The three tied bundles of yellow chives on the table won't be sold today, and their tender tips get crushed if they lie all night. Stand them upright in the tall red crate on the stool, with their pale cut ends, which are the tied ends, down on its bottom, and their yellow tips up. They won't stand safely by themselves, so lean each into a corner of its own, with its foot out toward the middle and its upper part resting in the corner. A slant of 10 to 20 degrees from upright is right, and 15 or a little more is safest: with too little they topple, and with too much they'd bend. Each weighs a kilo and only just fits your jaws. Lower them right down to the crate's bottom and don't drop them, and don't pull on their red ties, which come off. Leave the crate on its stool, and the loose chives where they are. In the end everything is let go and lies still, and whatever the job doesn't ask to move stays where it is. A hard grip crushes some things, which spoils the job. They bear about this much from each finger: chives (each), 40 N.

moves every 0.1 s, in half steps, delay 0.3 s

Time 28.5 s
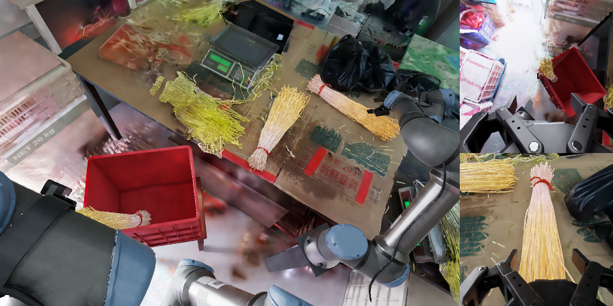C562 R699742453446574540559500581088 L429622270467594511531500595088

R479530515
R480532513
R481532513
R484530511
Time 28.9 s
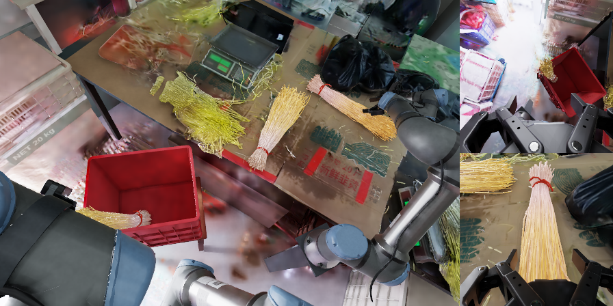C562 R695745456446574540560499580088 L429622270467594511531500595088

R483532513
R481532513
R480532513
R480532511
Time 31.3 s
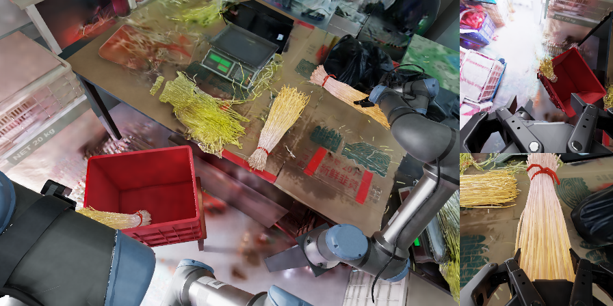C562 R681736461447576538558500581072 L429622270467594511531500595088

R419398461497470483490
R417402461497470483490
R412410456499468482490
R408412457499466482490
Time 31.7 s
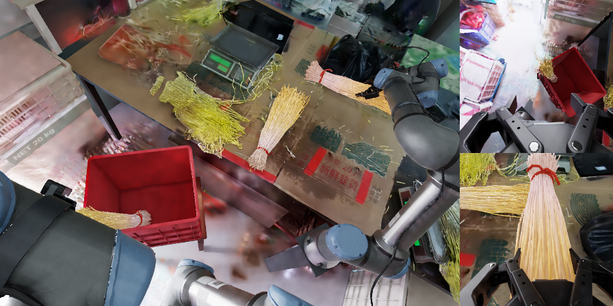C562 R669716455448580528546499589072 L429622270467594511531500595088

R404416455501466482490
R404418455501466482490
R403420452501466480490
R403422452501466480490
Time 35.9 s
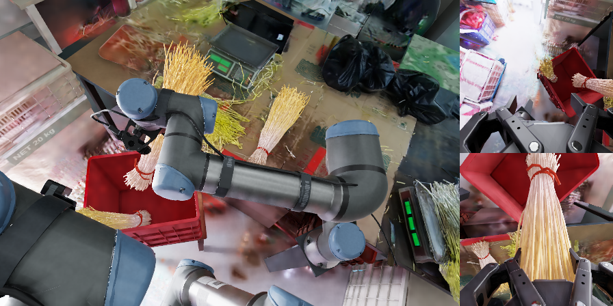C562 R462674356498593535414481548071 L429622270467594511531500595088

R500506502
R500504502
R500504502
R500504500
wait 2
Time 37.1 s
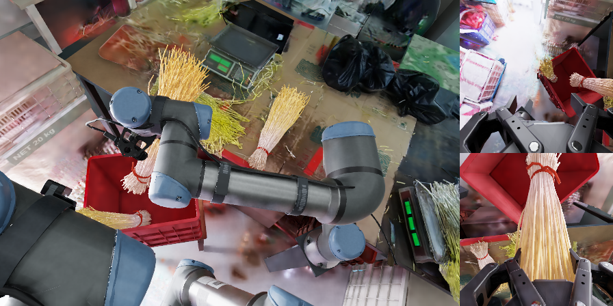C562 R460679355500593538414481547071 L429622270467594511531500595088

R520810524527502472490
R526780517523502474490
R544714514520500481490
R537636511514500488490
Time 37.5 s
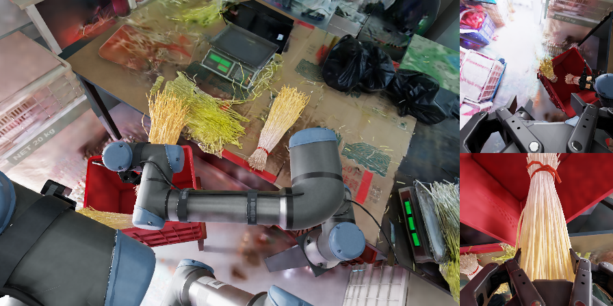C562 R453729359516585550413489548071 L429622270467594511531500595088

R537618507512500488490
R508526503
hold
hold
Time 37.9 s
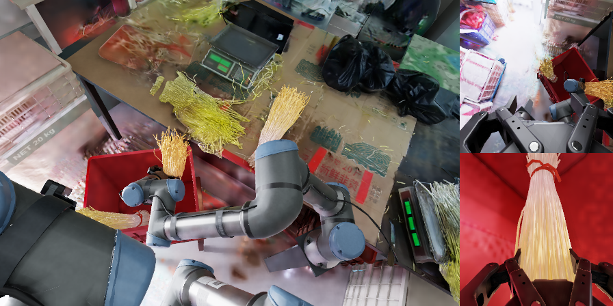C562 R461770362527575560412494547071 L429622270467594511531500595088

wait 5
R498502500
R498504500498500502490
R498506500
hold
R500502502
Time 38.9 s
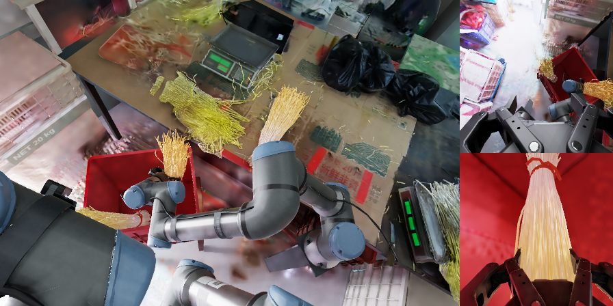C562 R461771362528575561412494547071 L429622270467594511531500595088

R500504502
R500506502
R500506500
R500506500
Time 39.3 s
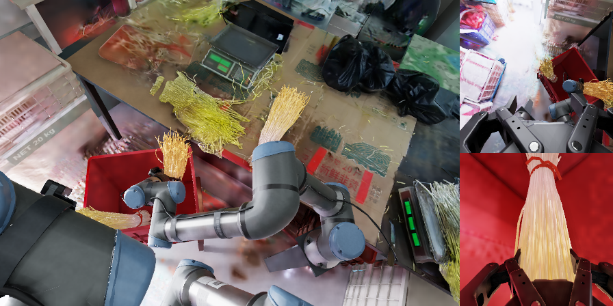C562 R461772361527575560412494547071 L429622270467594511531500595088

R500506500
R502506500
R502506500
R502506500
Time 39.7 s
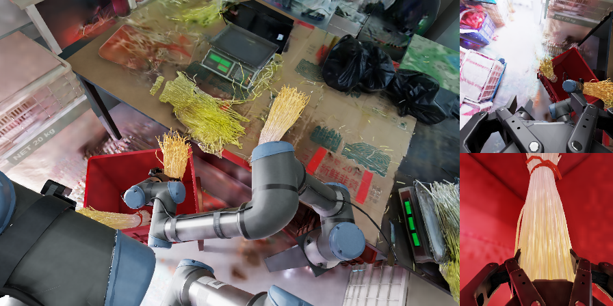C562 R461773362527575560412494547071 L429622270467594511531500595088

R500506500
R500508500
R500506500
R500508500
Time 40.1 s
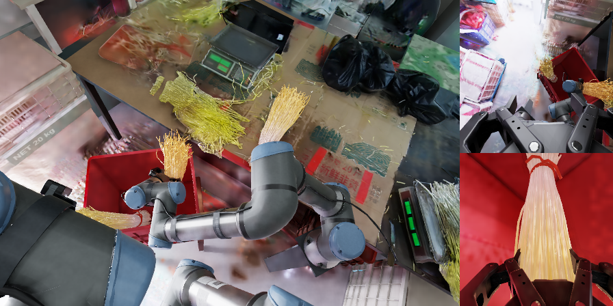C562 R461774362527575560412494547071 L429622270467594511531500595088

R500508500
R500508500
R500500500
hold
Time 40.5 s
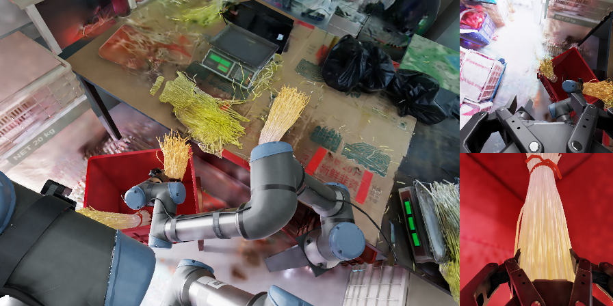C562 R461774362527575560412494547072 L429622270467594511531500595088

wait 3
R509500508497500504490
R518502515493500507490
R516502513493500507517
R507502505495500503517
R500500498500500500517
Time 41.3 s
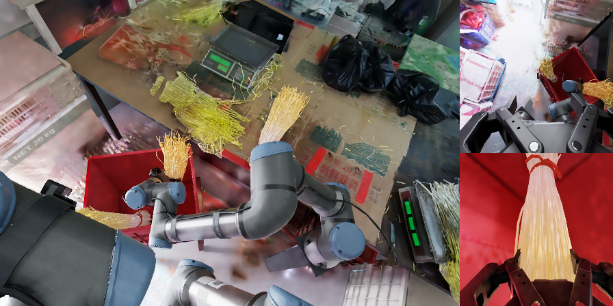C562 R462775362526576560412493547071 L429622270467594511531500595088

R500500498500500500511
hold
hold
hold
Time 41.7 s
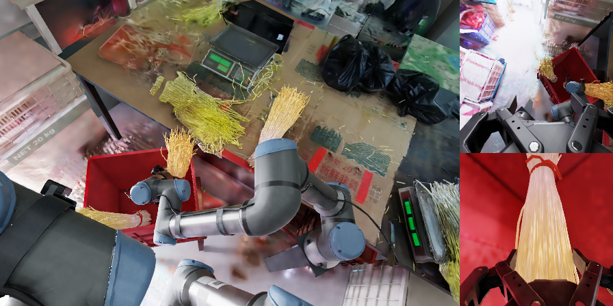C562 R463775364525578558412492547088 L429622270467594511531500595088

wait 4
R493476483
R486452465
R474420441
R469406432
R470392428
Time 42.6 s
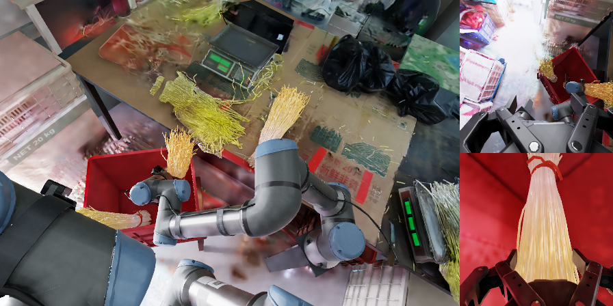C562 R463773362525578558412493547088 L429622270467594511531500595088

R474388430
R489380447493500503500
R503374462489500506500
R526374488478498510500
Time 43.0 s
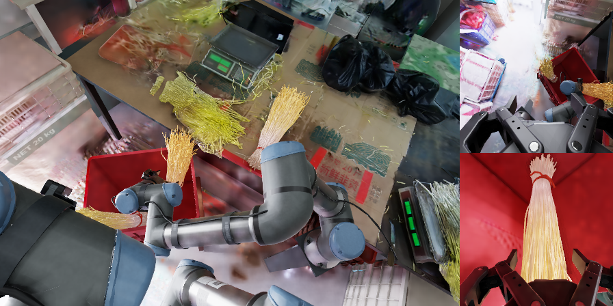C562 R458756350525578558412493547088 L429622270467594511531500595088

R538376505473498514500
R551382521467496516500
R552384525464496518500
R556388530462496518500
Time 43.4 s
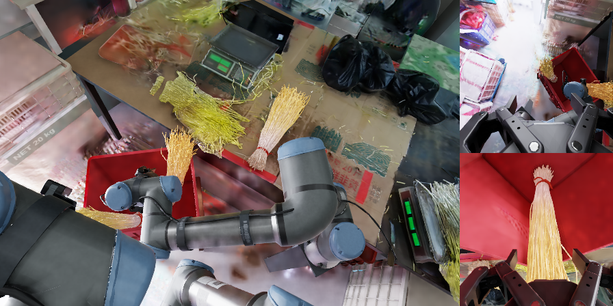C562 R459734344521583551412493547088 L429622270467594511531500595088

R556388530462498518500
R556388530463498516500
R556384530464498518500
R556384530464496518500
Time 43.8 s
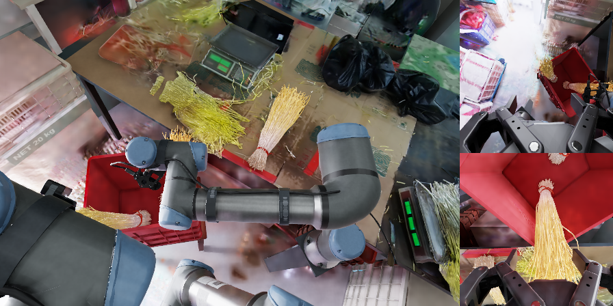C562 R469713348510595531412494547088 L429622270467594511531500595088

R556384528464498518500
R535426518476498510500
R515468509489500504500
hold
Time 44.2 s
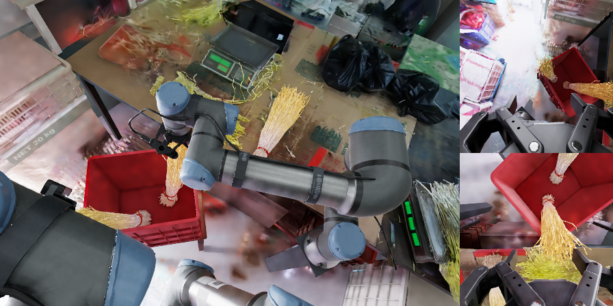C562 R479692354499600508412496547088 L429622270467594511531500595088

hold
hold
hold
R501506508
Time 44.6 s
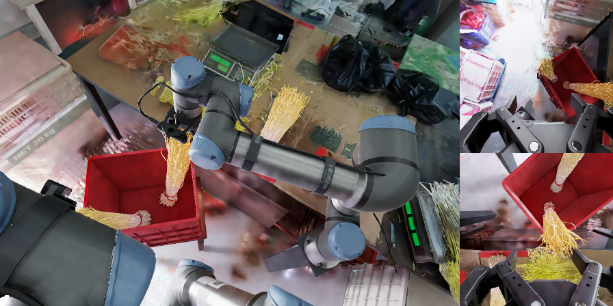C562 R482685355496600501412496547088 L429622270467594511531500595088

R511516532496498497500
R527532566491498492500
R549550600486496489500
R569562626480496488500
R592574648475496490500
R611582664469496491500
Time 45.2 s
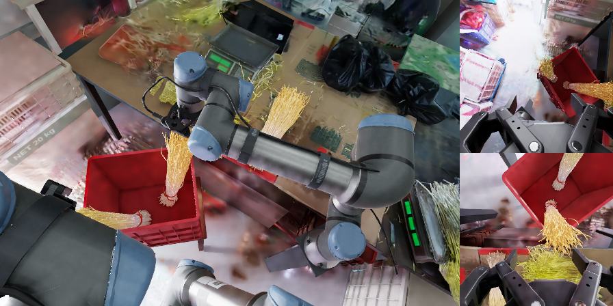C562 R485689363499600497411500546088 L429622270467594511531500595088

R637592670466496496500
R657596672461498501500
R678598663460500509500
R690598653461504515500
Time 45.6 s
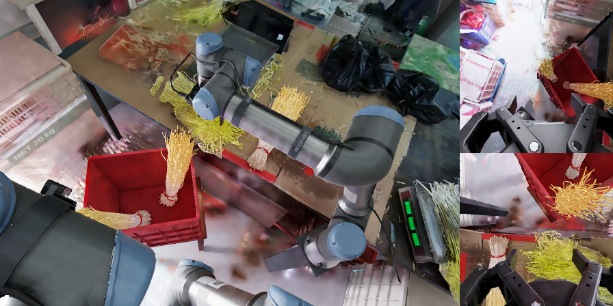C562 R503702390505598481410513542088 L429622270467594511531500595088

R701596637464504522500
R704592619467508525500
R700586598471508527500
R689578578477510528500
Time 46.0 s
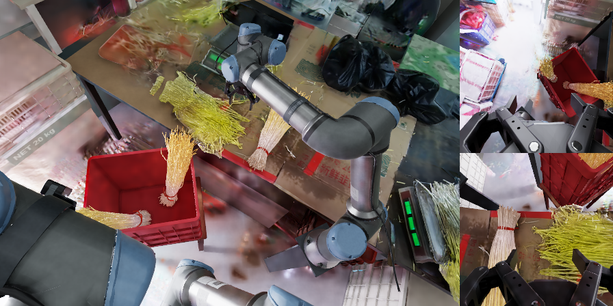C562 R535720419499591458409517539088 L429622270467594511531500595088

R668568560481510529500
R643556543485510526500
R607542527491508519500
R567526514496506511500
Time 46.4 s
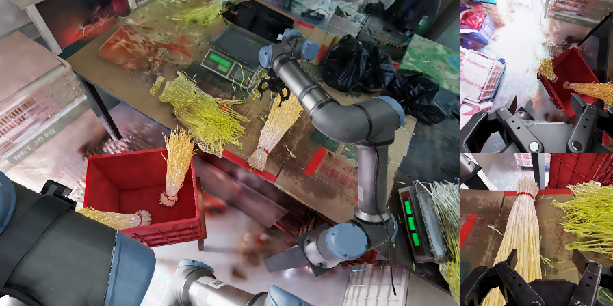C562 R570735436481580444409508542088 L429622270467594511531500595088

R528512505
R506506501
hold
hold
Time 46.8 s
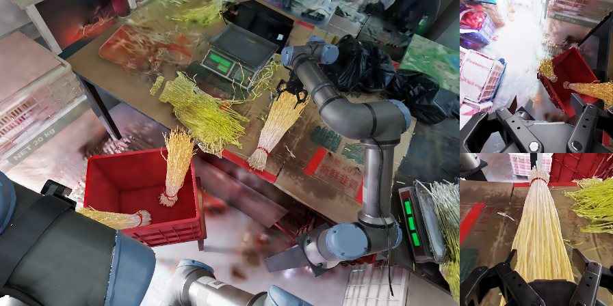C562 R588741441470575441411500546088 L429622270467594511531500595088

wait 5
R496510489
R484532465498500502500
R476550439
R478542441
R489520468
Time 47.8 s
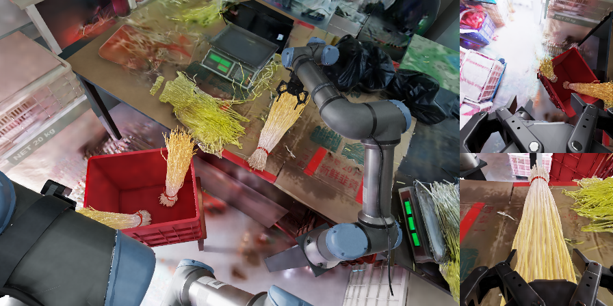C562 R588743440469574440411500546088 L429622270467594511531500595088

R495500493
R500494502
R500494500
R500496500
